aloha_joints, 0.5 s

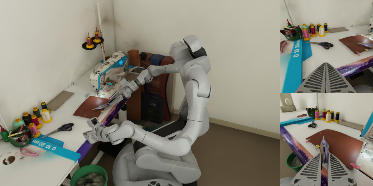R joints -117 -31 19 -142 36 -37 -1, 307 -272 46, 84 19 -51, 22 -98 -1, 20. L joints 55 33 11 -108 -11 51 -47, 478 87 95, 52 -65 -56, -78 -63 0, 0. Base. Camera 307 1094 1057, -13 -81 -56, -99 16 0
[0.958, 0.567, 0.188, -1.885, -0.193, 0.884, -0.828, 0.00, -2.042, -0.539, 0.338, -2.475, 0.629, -0.644, -0.017, 0.17, 0.000, 0.000, 0.000]

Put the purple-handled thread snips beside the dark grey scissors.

[0.958, 0.567, 0.188, -1.885, -0.193, 0.884, -0.828, 0.00, -1.805, -0.550, 0.129, -2.452, 0.622, -0.770, -0.141, 0.00, 0.000, 0.000, 0.000]
